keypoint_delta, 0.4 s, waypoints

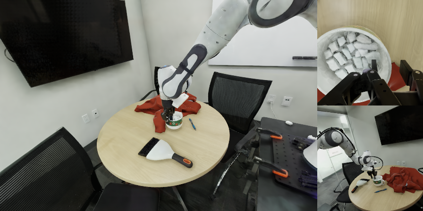R 17 485 679, 0 100 0, -58 0 -82, 40. Camera 570, -5 47 88, 99 11 0

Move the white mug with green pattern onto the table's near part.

R501500499479501467524501532
